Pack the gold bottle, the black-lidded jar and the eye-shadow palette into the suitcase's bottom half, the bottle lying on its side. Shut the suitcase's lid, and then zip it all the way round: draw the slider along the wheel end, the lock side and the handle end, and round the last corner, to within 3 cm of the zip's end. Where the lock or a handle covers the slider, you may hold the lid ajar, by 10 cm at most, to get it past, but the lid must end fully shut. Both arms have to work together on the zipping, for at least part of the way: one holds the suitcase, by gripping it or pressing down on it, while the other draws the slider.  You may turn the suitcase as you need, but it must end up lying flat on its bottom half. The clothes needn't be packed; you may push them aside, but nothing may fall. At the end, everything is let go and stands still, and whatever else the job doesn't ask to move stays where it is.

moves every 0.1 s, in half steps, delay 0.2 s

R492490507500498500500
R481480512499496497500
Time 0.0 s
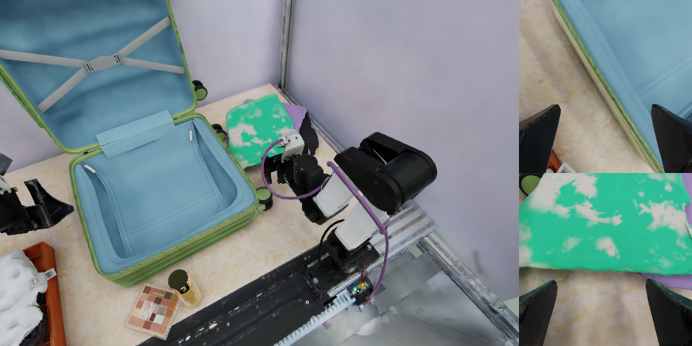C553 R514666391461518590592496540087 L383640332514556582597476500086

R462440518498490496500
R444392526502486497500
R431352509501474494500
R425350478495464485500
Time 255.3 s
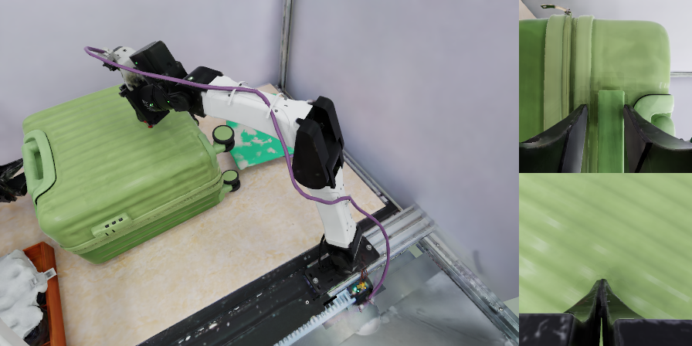C553 R426616383421547540546500589000 L344646369511503599499400503034

L513492510
L511492509
L515490511
L513492510
L513492510
L512492507
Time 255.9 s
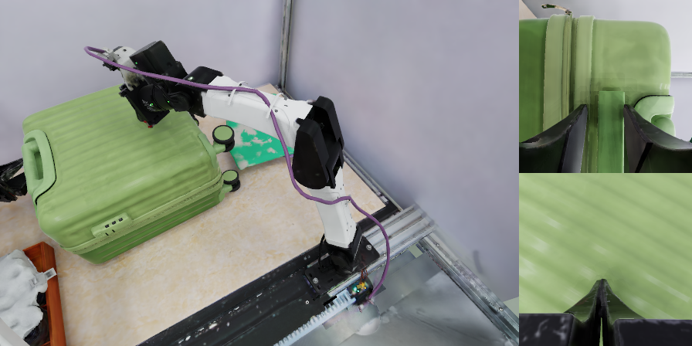C553 R426616383421547540546500589000 L345646369511503599498400503034

L509492505
L505492503
L505492503
L505492503
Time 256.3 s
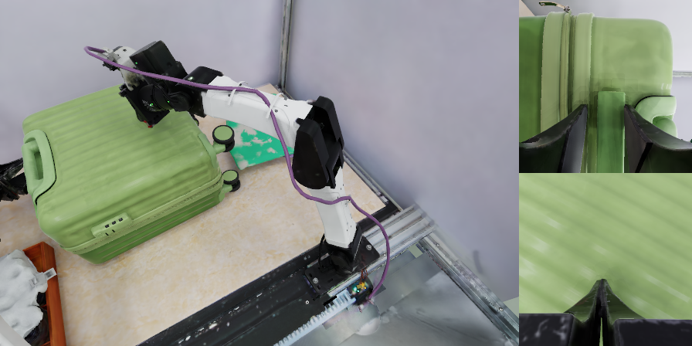C553 R426616383421547540546500589000 L346646370512503599498400503034

L504494500
L503496499
hold
L498502499
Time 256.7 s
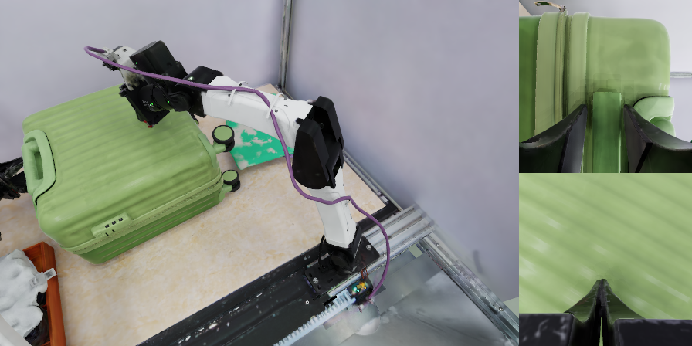C553 R426616383421547540546500589000 L346645370511503599499400503034

L498504499
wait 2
L502502501
L503502502
L503502502501500498466
L503502502501500498466
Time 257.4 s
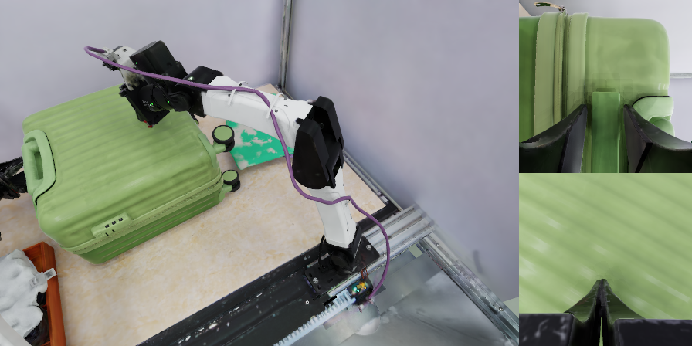C553 R426616383421547540546500589000 L346645370510503599499400503034

L503500502500500500477
L503500502500500500477
L503500502500500500477
hold
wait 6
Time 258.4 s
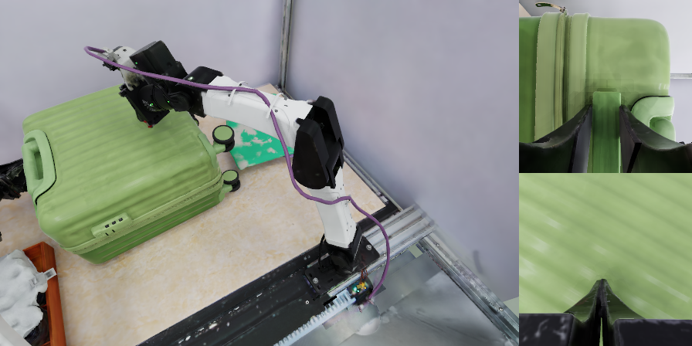C553 R426616383421547540546500589000 L346645370510503599499400503024

L509500496
L517502491500504500490
L529502489
L543502485499510497490
L551504483499512497490
L560504483499514497490
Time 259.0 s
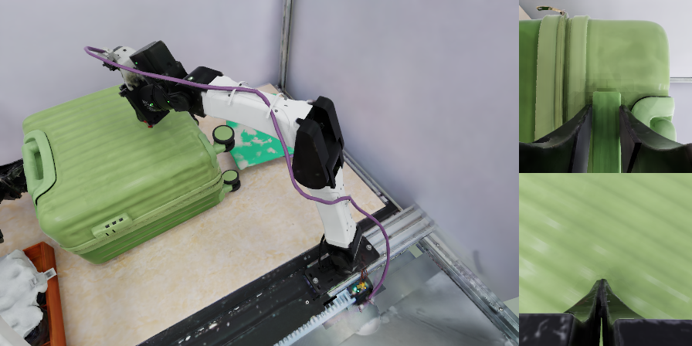C553 R426616383421547540546500589000 L347645370506502600500400502024

L564504484499514497490
L569504484499514497490
L572504486499516497490
L574504487499516497490
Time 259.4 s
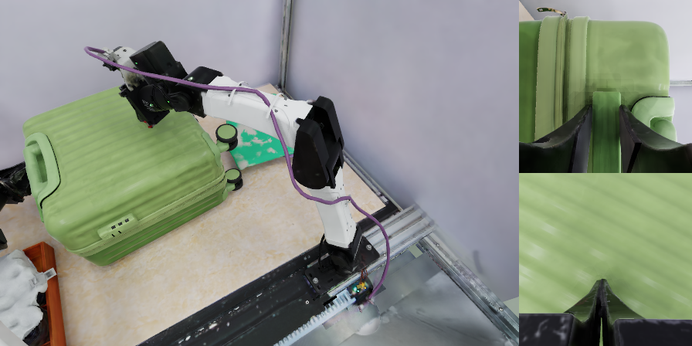C553 R426616383421547540546500589000 L349645367502503600500400503024

L577504491499516497490
L578504492499518497490
L579504494500518496490
L580504497500520496490
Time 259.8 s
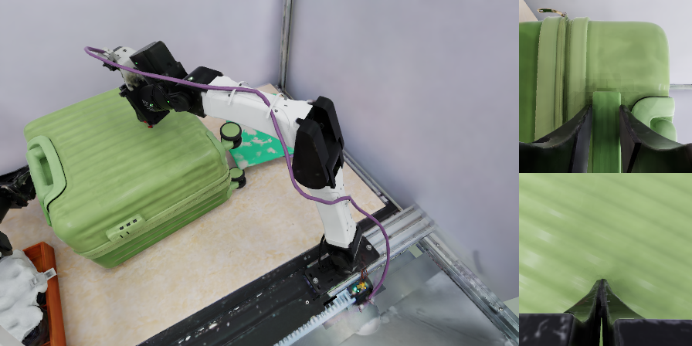C553 R426616383421547540546500589000 L352645364497503600500400503024

L579504499500522496490
L578504501499522497490
L574504503499524497490
L570504506499526497490
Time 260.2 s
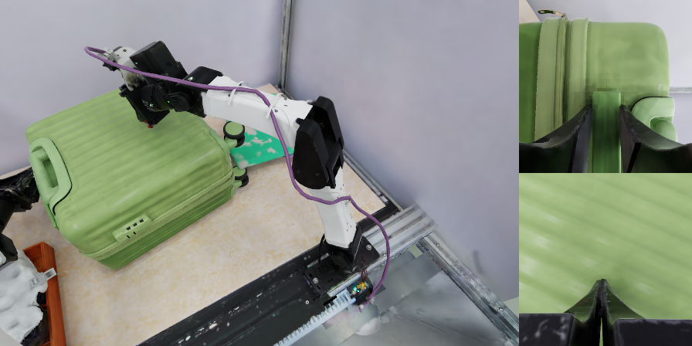C553 R426616383421547540546500589000 L355645362494502600500400503024

L567504508500528496490
L566504510500528496490
L566504510500528496490
L566504510500528496490
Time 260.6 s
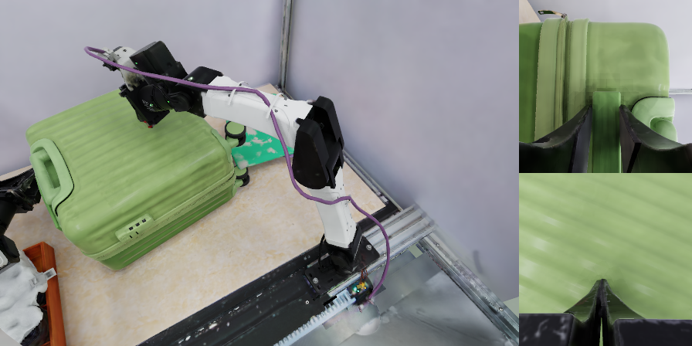C553 R426616383421547540546500589000 L355645361492503600500400503024

L566504510499528497490
L564504509499528497490
L564504509499528497490
L564504509500528496490
L566504510500528496490
L564504509500528496490
L564504509499528497490
L564504509499528497490
L566504510499528497490
L500500500500500500490
hold
hold
L503500502
L503500502
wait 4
L519500504500508500490
L531500506500514500490
L548500509500518500490
L563502511500524500490
L574502515500528500490
L585502516500530500490
L590502516500530500490
L590502516498528499490
L584502513498528499490
L579502510498526499490
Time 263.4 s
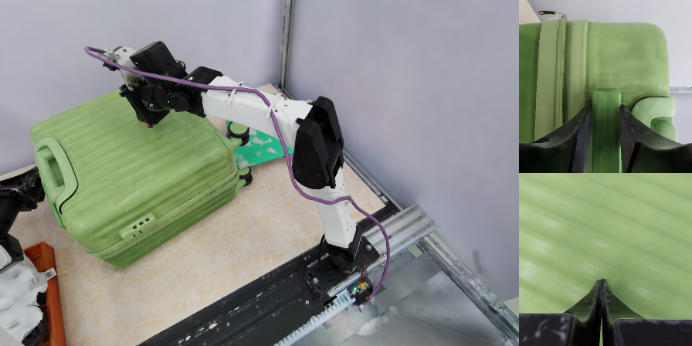C553 R426616383421547540546500589000 L358645362493502600501400502024

L569502507498524499490
L561502502498524499490
L556502502498522499490
L553502500501522498490
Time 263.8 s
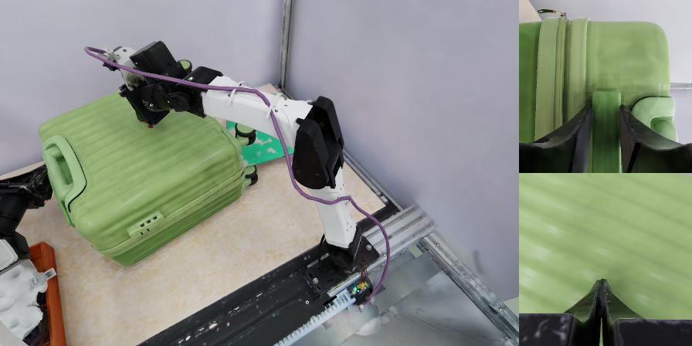C553 R426616383421547540546500589000 L362645364495503600501400503024

L537502500500516500490
L522500498500510500490
L506500497500504500490
L492500493500498500490
L486500492
L482500492500494500490
L482500492
L483500493
L482500492
L483500493
L483500493
L482500492
L483500493
L483500493
L483500493
L485500494
L485500494
L491500495
L491500495
L491500495
L492500498
L492500498
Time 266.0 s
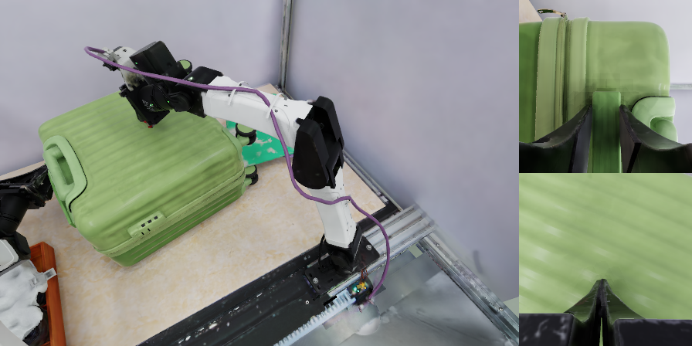C553 R426616383421547540546500589000 L362645364495503600501400503024

L492500498
L495500497
L495500497
L495500497
L495500497
L495500497
L495500497
L494500499
L494500499
L494500499
R500512500 L498500499500500500514
R500526500 L503500499500500500511
R500534500 L494500487500500500510
R500526500 L496498482
R499514502 L529506461497496498500
